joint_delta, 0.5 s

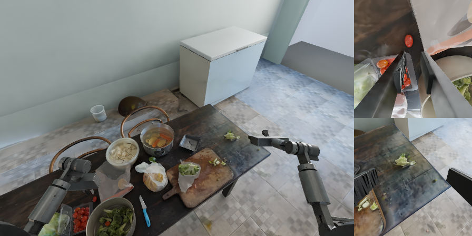R joints 108 -69 -71 -76 12 52 -9, 712 -500 265, 73 1 -68, 1 -100 -1, 96. L joints 77 86 -95 -78 3 96 -17, 433 493 122, -4 -1 -100, 9 -100 1, 19. Torso joints 340. Base. Camera 61 -1 1090, 71 0 -71, 0 -100 0

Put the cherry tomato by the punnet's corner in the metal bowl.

L501489499544486453526510 B500500500
